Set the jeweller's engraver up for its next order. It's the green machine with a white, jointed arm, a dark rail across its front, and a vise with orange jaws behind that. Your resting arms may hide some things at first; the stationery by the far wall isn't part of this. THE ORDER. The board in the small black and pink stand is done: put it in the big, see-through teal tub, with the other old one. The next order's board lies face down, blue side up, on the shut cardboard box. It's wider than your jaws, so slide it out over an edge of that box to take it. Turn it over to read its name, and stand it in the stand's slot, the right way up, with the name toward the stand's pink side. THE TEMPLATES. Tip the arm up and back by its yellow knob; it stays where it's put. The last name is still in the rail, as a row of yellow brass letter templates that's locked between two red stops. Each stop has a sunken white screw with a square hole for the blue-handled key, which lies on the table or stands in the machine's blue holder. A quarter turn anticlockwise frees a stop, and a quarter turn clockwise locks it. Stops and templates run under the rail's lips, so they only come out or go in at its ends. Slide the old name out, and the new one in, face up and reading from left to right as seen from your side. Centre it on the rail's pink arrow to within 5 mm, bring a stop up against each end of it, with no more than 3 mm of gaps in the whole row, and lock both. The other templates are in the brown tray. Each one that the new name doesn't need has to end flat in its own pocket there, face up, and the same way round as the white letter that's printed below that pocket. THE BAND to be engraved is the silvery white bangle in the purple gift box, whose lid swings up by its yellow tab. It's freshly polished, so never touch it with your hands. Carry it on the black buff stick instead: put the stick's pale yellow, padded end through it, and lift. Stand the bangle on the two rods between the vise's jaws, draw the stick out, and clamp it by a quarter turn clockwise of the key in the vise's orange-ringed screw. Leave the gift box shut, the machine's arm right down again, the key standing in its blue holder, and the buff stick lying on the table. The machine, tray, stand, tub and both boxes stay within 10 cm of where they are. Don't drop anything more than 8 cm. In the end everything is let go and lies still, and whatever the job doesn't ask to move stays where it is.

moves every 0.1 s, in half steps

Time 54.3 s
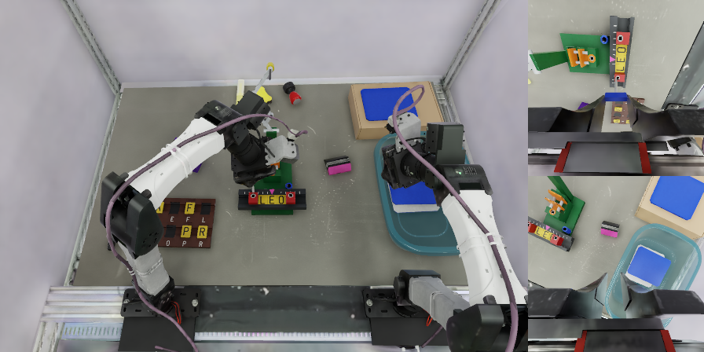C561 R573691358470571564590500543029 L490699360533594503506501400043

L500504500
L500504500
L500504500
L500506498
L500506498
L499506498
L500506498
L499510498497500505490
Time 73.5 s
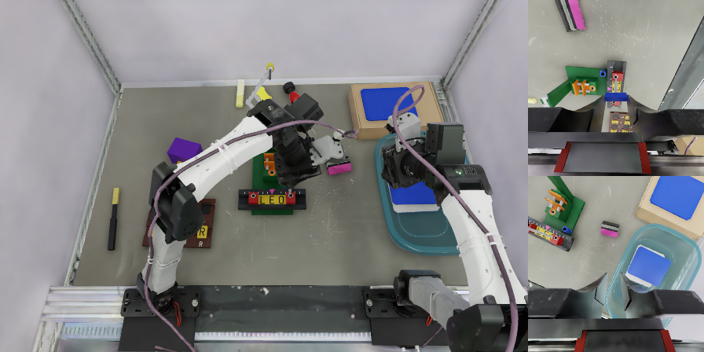C561 R573691358470571564590500543029 L516700359533595501507498400043

L505504503
L505500503
L503496503
L502496500
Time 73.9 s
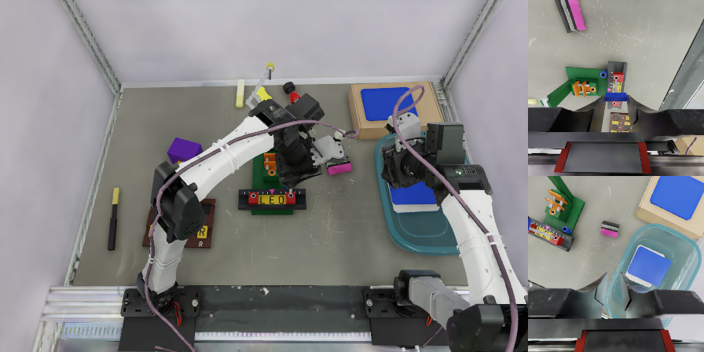C561 R573691358470571564590500543029 L516701359533594501507498400043

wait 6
L499504498
L498508500499500504490
L498510500
L498512500
L498516500497500505490
L498518501497500505490
L498522501496500507490
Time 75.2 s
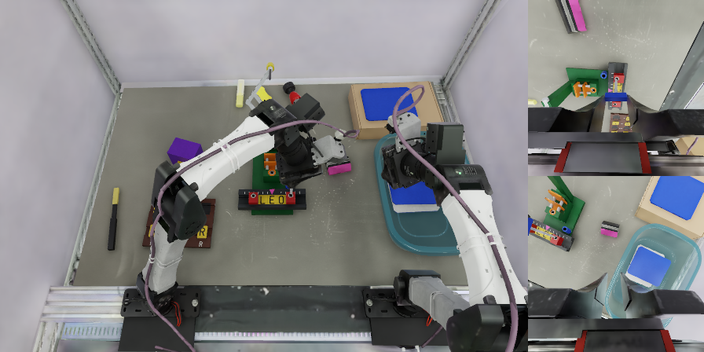C561 R573691358470571564590500543029 L517702359533595501507498400043

L498520500497500505490
L498518500497500505490
L496518499497500505490
L496518501497500505490
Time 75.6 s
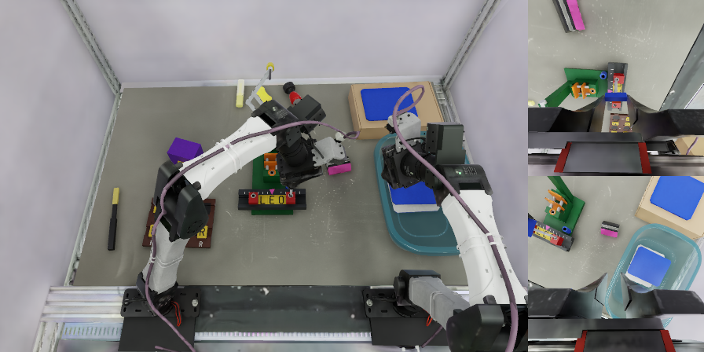C561 R573691358470571564590500543029 L517703359532595500507497400043

L498518500497500505490
L498516500
L498514500
L498512501
